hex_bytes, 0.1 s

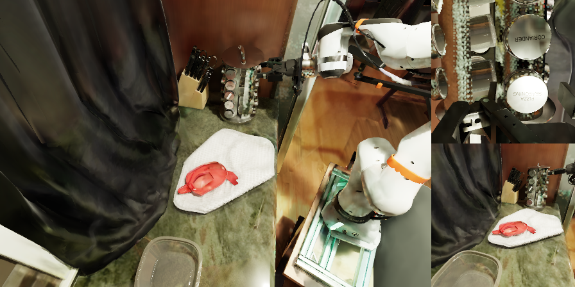R 180 585 875, -96 21 18, -18 0 -98, 71. Camera 880, 0 78 63, 100 0 0

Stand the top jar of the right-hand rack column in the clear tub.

80080080080080080032A
